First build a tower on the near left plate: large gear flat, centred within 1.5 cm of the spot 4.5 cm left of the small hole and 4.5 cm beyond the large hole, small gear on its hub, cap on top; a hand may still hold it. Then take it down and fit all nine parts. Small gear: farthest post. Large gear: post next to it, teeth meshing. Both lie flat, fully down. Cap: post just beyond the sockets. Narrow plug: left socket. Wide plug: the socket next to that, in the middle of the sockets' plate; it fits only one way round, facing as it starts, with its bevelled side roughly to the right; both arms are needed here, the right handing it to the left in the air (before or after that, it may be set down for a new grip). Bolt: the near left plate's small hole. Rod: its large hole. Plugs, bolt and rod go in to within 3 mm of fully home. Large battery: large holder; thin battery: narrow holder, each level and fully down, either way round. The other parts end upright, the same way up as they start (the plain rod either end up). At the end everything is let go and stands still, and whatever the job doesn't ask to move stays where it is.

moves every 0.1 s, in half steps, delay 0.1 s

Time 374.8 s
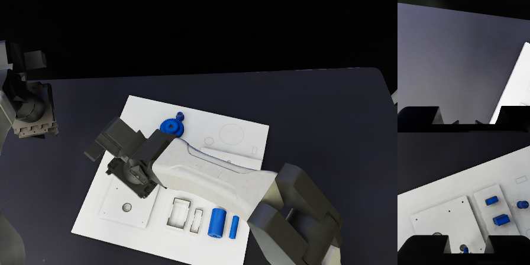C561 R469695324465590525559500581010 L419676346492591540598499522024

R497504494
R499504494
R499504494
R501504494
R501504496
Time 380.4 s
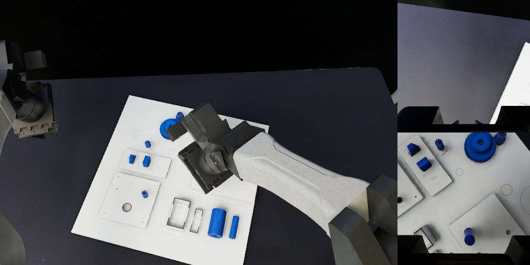C561 R507693327476593529578501563036 L419676346492591540598499522024

R506474513508502503500
R504474513508504503500
R504474513508504503500
R504474513508504503500
R505474511508502503500
R503478508508502503500
R501484506
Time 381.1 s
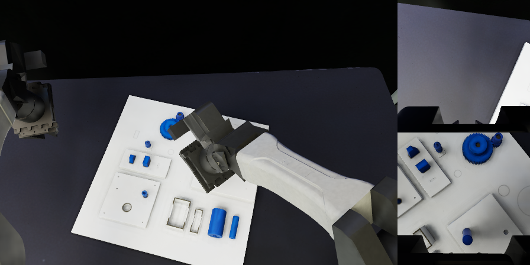C561 R507692328475592531578501562036 L419676346492591540598499522024

R499494504
hold
hold
R494514513
R489528523
R485542524
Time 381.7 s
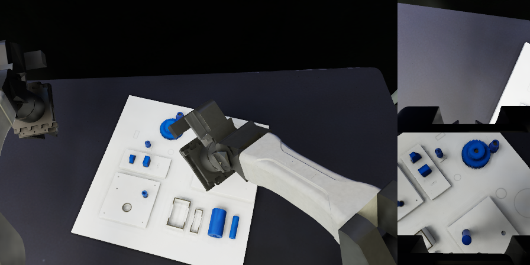C561 R507690328474591533579500562036 L419676346492591540598499522024

R487558521497500496500
R490558513495500495500
R495552505495500495500
R500542498495500495500
R503534494495500495500
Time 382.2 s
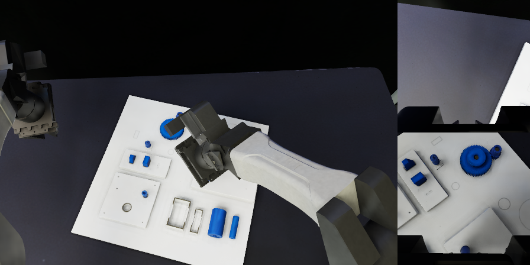C561 R503695333472589535579500562036 L419676346492591540598499522024

R505532491493500493500
R507532489493500493500
R505532489493500493500
R505528491495500495500
R503516492
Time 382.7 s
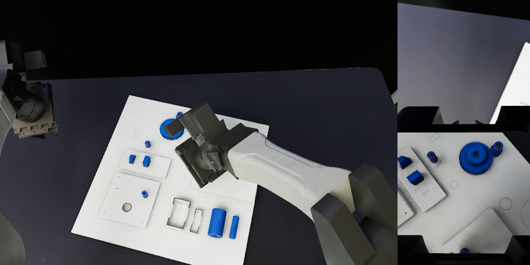C561 R504698333474590534579500561036 L419676346492591540598499522024

R501508496
hold
hold
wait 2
R498500498500500500464
R500500498500500500464
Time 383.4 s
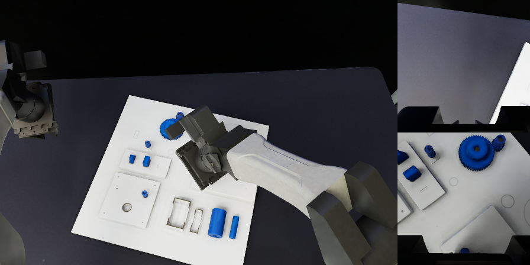C561 R504700333474591533579500561028 L419676346492591540598499522024

R500500500500500500480
R502500500500500500488
R500500500500500498488
R500500500500500498488
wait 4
R495482511506500503490
R485462520509500507490
R486444518509500507490
R486426518509500507490
R478400515511498507490
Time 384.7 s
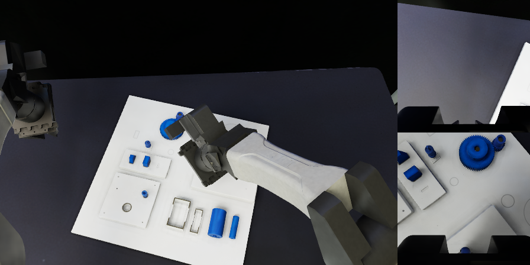C561 R504699332475591532579500561013 L419676346492591540598499522024

R472382513513496510490
R434386498513486510490
R391398482514476514490
R354426461510466513490
R343458448503464510490
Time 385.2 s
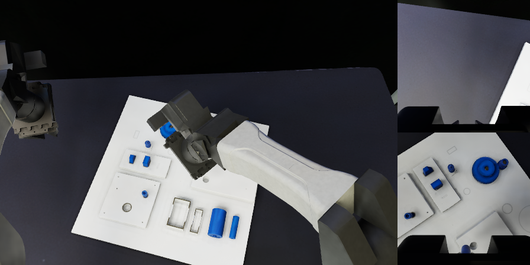C561 R495685330473591533574497567013 L419676346492591540598499522024

R346486444497466506490
R352494441498466504490
R369500451499472508490
R386506461499476510490
R420526476499484508490
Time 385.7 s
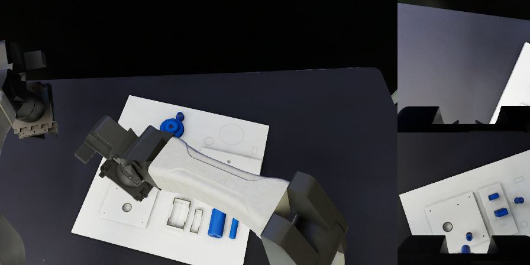C561 R467686318468592524555497583013 L419676346492591540598499522024

R441540485499488508490
R461536489499492508490
R477530489497494506490
R490520487496494503490
R494514485496494501490
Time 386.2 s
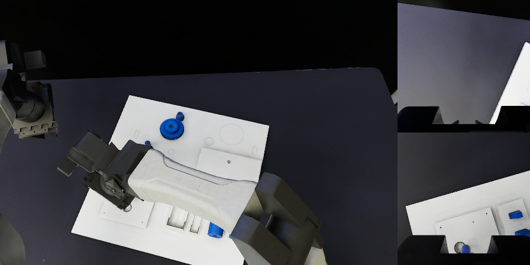C561 R459693318465590524552497585013 L419676346492591540598499522024

R494508485496494503490
R492504485496494503490
R492502485496494503490
R492500485496494503490
R492500487496496503490
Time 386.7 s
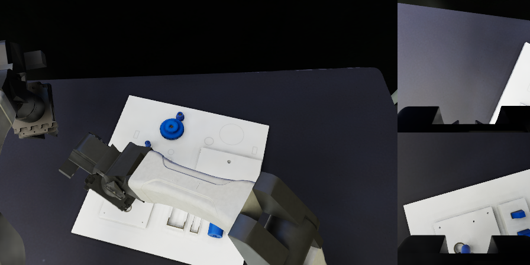C561 R459695318465591524552497585013 L419676346492591540598499522024

R493500489
R495498491
R497498496
R498496498
R498496500
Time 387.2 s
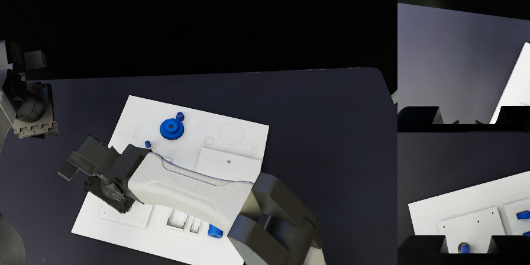C561 R459696316464591522550500586013 L419676346492591540598499522024

R498496500
R500496502
R500496502
R500496502
R500496502
R500496502
R500496502
R500498500500500498490
R498502498499500496490
R498504498
R494504499499500496490
R492502503
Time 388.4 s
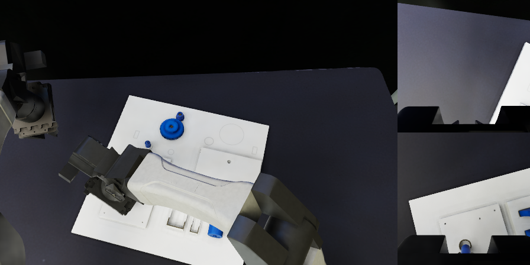C561 R460696315465592520550500587013 L419676346492591540598499522024

R489502505
R489502505
R489500505
R489500505
R493500505
